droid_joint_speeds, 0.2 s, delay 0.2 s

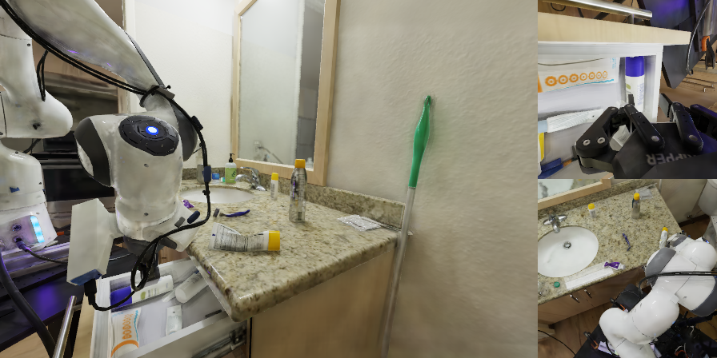R joints -105 27 13 -126 13 124 -70, 415 48 -45, -46 30 -84, -71 45 55, 42. Camera 819 -257 229, -38 92 -15, 92 38 4

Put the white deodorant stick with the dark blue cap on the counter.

[0.01, 0.14, -0.01, 0.02, -0.01, 0.12, -0.01, 0.49]
